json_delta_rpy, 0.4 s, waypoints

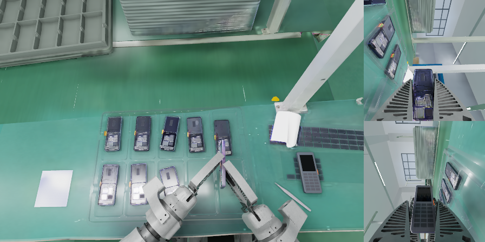R 506 3 113, 82 57 0, 0 0 -100, 68. L 531 29 110, 75 -66 -1, 1 0 100, 50. Camera 383 89 732, 39 7 -92, 5 -100 -5

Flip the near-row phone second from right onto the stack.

{"right": {"position": {"x": 2.1, "y": -1.0, "z": -0.9}, "rotation": {"roll": -0.2, "pitch": 0.2, "yaw": -0.1}, "grip": 0.58}, "left": {"position": {"x": 1.2, "y": 1.4, "z": 2.0}, "rotation": {"roll": -0.1, "pitch": -0.2, "yaw": 0.3}, "grip": 0.33}}
